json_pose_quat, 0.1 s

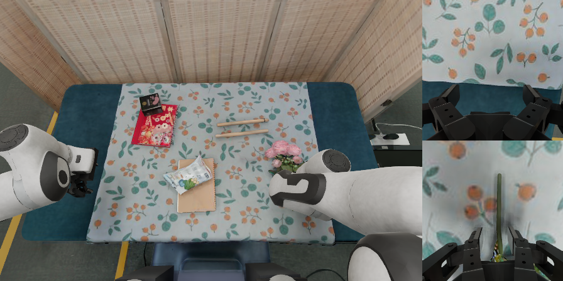R 360 -338 27, 0 0 -100, 0 100 0, 34. L 391 383 152, 0 0 -100, -100 0 0, 85. Camera 194 -26 878, 41 0 -91, -3 -100 -1
{"right": {"position": [0.360, -0.338, 0.027], "rotation": [0.001, -0.001, -1.000, 0.000], "gripper": 0.034}, "left": {"position": [0.391, 0.383, 0.152], "rotation": [0.000, 0.708, -0.706, -0.002], "gripper": 0.085}}

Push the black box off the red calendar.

{"right": {"position": [0.358, -0.337, 0.071], "rotation": [0.001, -0.002, -1.000, -0.002]}, "left": {"position": [0.437, 0.371, 0.147], "rotation": [0.000, 0.686, -0.727, -0.002], "gripper": 0.060}}
